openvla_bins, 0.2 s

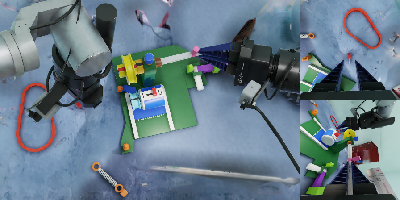R 113 -103 790, -97 -14 18, -6 -59 -80, 12. L -167 -5 830, -21 39 90, -73 -67 12, 38. Camera 858, 3 -27 -96

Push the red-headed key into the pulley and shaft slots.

128 128 128 128 128 128 0 124 134 145 125 131 126 92
